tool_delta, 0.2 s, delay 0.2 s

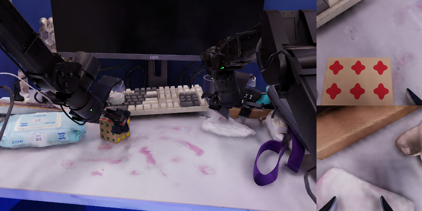R 219 370 831, 34 83 44, 80 -1 -60, 44. L -120 360 761, 40 71 58, 82 0 -57, 87. Camera 400, 0 37 93, 100 0 0

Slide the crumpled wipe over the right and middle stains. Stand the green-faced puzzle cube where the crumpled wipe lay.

R486499521500501501499 L500499510500501500458
